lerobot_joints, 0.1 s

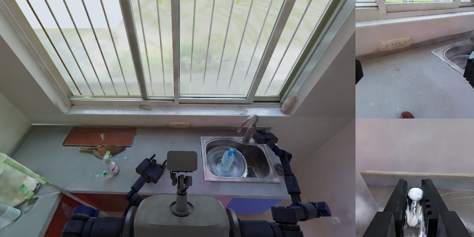R joints -32 40 82 -74 75 25 -27, 754 -638 141, 93 7 -37, 7 -100 -1, 11. L joints 57 96 -50 -126 19 44 -7, 426 146 250, 87 -46 -18, -47 -88 0, 81. Camera -97 4 1215, 68 2 -74, 2 -100 -1
{"right_j1.pos": -32.0, "right_j2.pos": 39.7, "right_j3.pos": 82.2, "right_j4.pos": -73.8, "right_j5.pos": 75.4, "right_j6.pos": 25.5, "right_j7.pos": -26.9, "right_grip.pos": 13, "left_j1.pos": 57.1, "left_j2.pos": 96.5, "left_j3.pos": -49.5, "left_j4.pos": -125.5, "left_j5.pos": 19.2, "left_j6.pos": 44.3, "left_j7.pos": -6.8, "left_grip.pos": 99}

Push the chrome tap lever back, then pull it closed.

{"right_j1.pos": -36.0, "right_j2.pos": 38.1, "right_j3.pos": 84.3, "right_j4.pos": -78.4, "right_j5.pos": 70.7, "right_j6.pos": 25.0, "right_j7.pos": -20.1, "right_grip.pos": 7, "left_j1.pos": 56.7, "left_j2.pos": 96.6, "left_j3.pos": -49.5, "left_j4.pos": -125.4, "left_j5.pos": 19.2, "left_j6.pos": 44.2, "left_j7.pos": -6.7, "left_grip.pos": 100}
